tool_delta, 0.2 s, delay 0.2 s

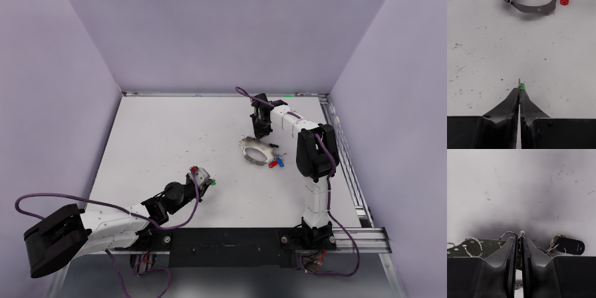R 167 799 557, -4 93 37, 99 -2 14, 3. L -51 751 309, 69 25 68, 70 1 -72, 4. Camera 854, 0 86 52, 100 0 0

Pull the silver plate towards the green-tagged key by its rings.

R454453505507477473497 L500500500500500500496
